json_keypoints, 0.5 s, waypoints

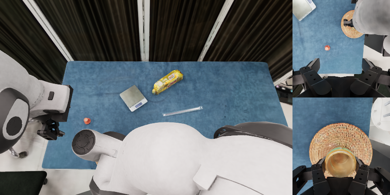R 248 145 44, 0 0 -100, -100 -1 0, 53. L 329 244 308, -1 -2 -100, -100 1 1, 85. Camera 174 -29 843, 40 1 -92, 0 -100 -1
{"right": {"points": [247.8, 145.3, 163.6, 284.3, 145.1, 43.6, 211.2, 144.6, 43.6]}, "left": {"points": [330.0, 246.0, 427.6, 276.1, 244.1, 308.3, 381.0, 243.4, 307.1]}}

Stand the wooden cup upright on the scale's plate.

{"right": {"points": [247.3, 145.0, 214.9, 264.4, 144.7, 94.9, 230.9, 144.5, 94.8]}}
